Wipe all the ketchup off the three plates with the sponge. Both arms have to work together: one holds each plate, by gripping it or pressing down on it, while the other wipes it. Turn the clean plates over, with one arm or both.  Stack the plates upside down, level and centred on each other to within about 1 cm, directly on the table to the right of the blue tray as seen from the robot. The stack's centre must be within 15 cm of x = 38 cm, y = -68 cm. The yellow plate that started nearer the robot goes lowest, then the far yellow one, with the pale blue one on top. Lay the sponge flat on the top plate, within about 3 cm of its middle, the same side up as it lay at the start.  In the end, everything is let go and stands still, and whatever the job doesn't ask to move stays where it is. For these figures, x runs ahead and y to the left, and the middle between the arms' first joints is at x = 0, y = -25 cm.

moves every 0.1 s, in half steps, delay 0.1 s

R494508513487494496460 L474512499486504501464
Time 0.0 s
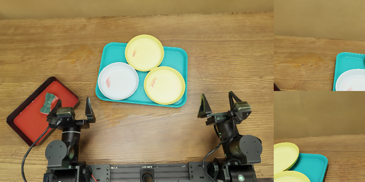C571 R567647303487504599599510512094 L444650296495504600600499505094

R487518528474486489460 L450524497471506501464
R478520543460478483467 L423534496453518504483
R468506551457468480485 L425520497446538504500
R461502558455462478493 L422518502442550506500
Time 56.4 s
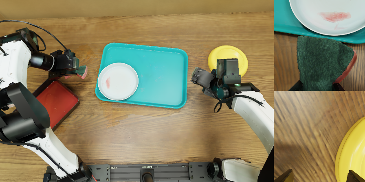C571 R573680327515588546543452577043 L435667331556582511503512401027

R386444544495576538500
R378448547497574540500
R368452545494572544500
R359458539491568547500
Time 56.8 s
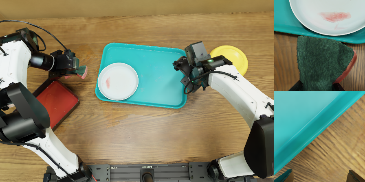C571 R555680327513596523573475563043 L435667331556582511503512401027

R351460536489566551500
R346462533486564552500
R342462530484562554500
R341462526482562556500
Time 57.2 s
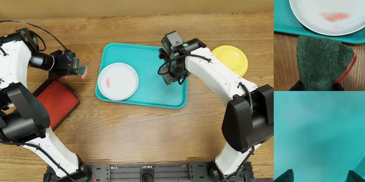C571 R532681329496600506593501537043 L435667331556582511503512401027

R339462524480560555500
R358462519481552549500
R377460516484544544500
R420458516493528529500
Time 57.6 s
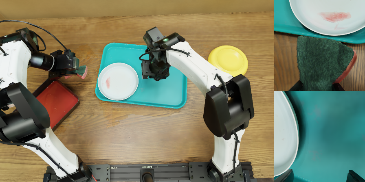C571 R509683328473596495596527505043 L435667331556582511503512401027

R451454524505516519500
R473454528514506513500
R481456527517500507500
R485458528519496506500
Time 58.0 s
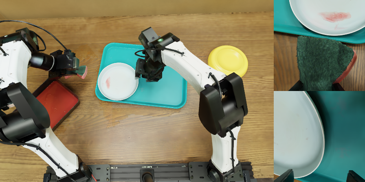C571 R503682327465593490594534491043 L435667331556582511503512401027

R484458530519496506500
R490466523517496505500
R495474515514496502500
R501480508510496500500
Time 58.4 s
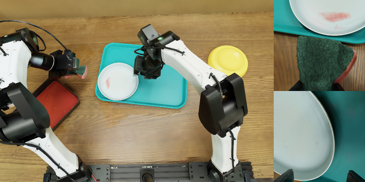C571 R501680330463593494593537492043 L435667331556582511503512401027

R501480506508496499500
R501480506508498499500
R501482504506498501500
R502486502
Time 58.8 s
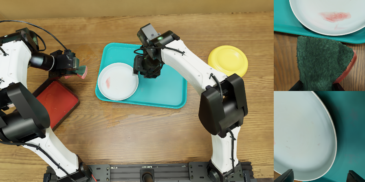C571 R501679330463593496593537495043 L435667331556582511503512401026

R502494500
hold
hold
hold
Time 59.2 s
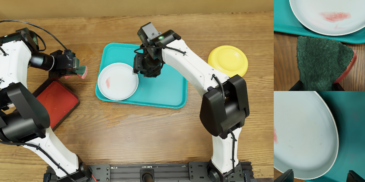C571 R501677331462593497593537496043 L435667331556582511503512401026

R502514498500502498480 L529500499
R502526498498502498480 L557498498502498502490
R505554495497502495490 L605496491
R508584487495502493500 L650478489503496505490
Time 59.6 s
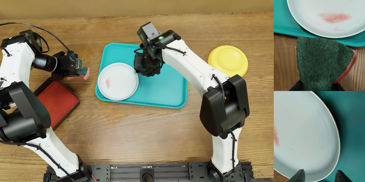C571 R500678332462592499592538497024 L439671331556582511504510401026

R507596483492500490500 L640464489505494507490
R506596481490500490500 L612466488503490507490
R499592484490502490500 L555478490499488506490
R500600480486502489500 L518486493499488506490
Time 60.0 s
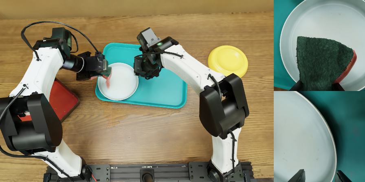C571 R499684333462592503592538499024 L462669330556582512502512401026

R502596476484502489500 L501486496501492506490
R504586476483502491500 L498484498505496507490
R506572479485504491500 L498482498507498505490
R508564479485504491500 L498482498507500505490
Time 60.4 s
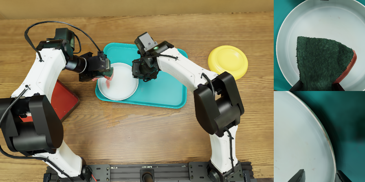C571 R498689333463593502593538499024 L463669330555583512507509401026

R510562477485504491500 L500484500507500505490
R510562477485504491500 L502490500
R510562477485504491500
R510560479485502491500 L504502499
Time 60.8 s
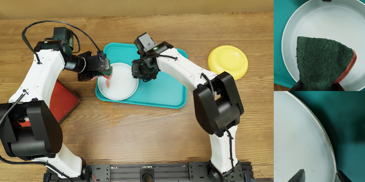C571 R498690333463593502593537499024 L462667330553584515507513401026

R509550481487502494500
R506530487491502496500
R501510494
hold
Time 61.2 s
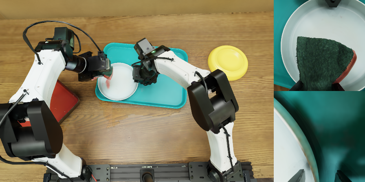C571 R500697330466594497594534495024 L463667330553584515507513401026

hold
hold
R500498502500498500476 L508512499
R500498502500498500476 L516524499
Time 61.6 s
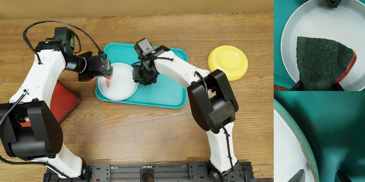C571 R499697330466594497594534495015 L463667330553584515507513401026

R500498502500500500494 L534550494
L544570494
L538584491492500501490
L524592490490498500490
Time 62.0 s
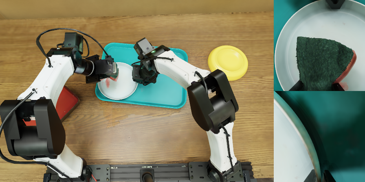C571 R499697330465594496594535495003 L469674330553583517505517402026

L508594491488496500490
L501594486486496501490
L495574495484510501490
L493558507484524501490
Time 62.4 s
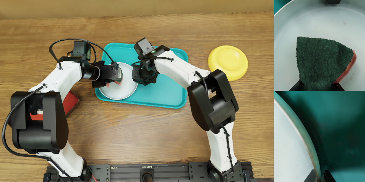C571 R499697330465594496594535495003 L471685330553583516506516401026

L498538524487534502490
L507516542498540500490
L499506526507516497490
L489508502513492496490
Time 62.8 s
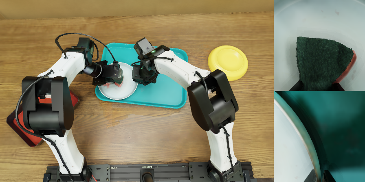C571 R499697330465594496594535495003 L471690332552585502493507400026

L491510472511464496490
L495500450507446495490
L503502448501442496490
L508506455494444499490
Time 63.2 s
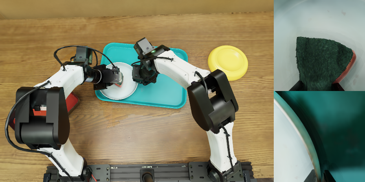C571 R499697330465594496594535495003 L471691329552582521507521402026

L505506483486476499490
L495508505482504501490
L487506536484534501490
L491506559490556498490
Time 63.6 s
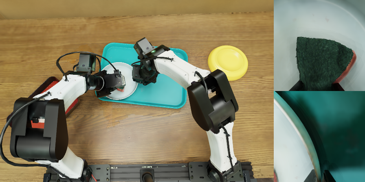C571 R499697330465594497594534496003 L473691324550585519517512402026

L493504560497558495490
L496504554503554494490
L491506527511522496490
L483510503515494495490
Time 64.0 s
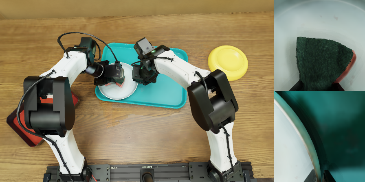C571 R499697330465594497594534496003 L472690331552586501493506400026

L485510473513464494490
L484500452509444496490
L495500450500440498490
L504506456492444499490
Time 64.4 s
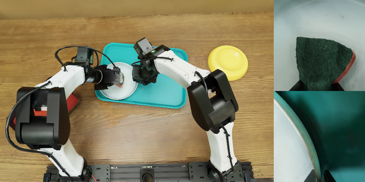C571 R499697330465594497594534496003 L472691329553582521507521402026

L500508488486478499490
L494508509482510501490
L489484525490518500490
L494464533500520498490
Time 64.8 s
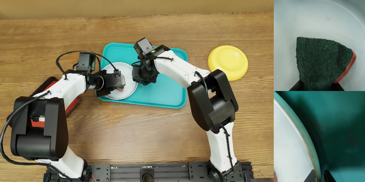C571 R499697330465594497594534496003 L473691324550585520517513402026

L487420528503518496490
L479388529503518496490
L429396532509512496490
L384414532515510495490
